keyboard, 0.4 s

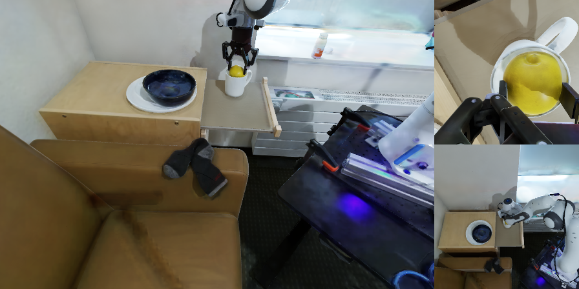R 104 397 806, 0 100 -3, 91 -1 -42, 58. Camera 468, 4 72 70, 100 -6 0

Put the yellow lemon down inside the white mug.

> x41
